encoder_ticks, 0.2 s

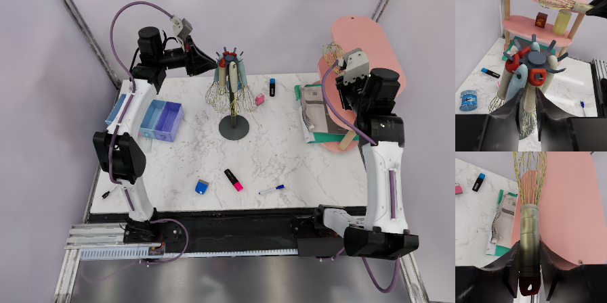R joints -7 62 79 -37 -3 -28, 331 -350 381, 94 -5 -34, 10 -90 43, 26. L joints -12 109 110 -7 64 -3, 457 56 387, 24 -97 -5, -95 -25 16, 15. Camera -182 3 956, 48 2 -88, -2 -100 -3
1966,2755,2950,1624,2018,1730,26,1917,3293,3296,1968,2779,2018,15

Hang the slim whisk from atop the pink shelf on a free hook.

2008,2717,2931,1643,1946,1660,0,1937,3223,3249,2007,2778,2018,20
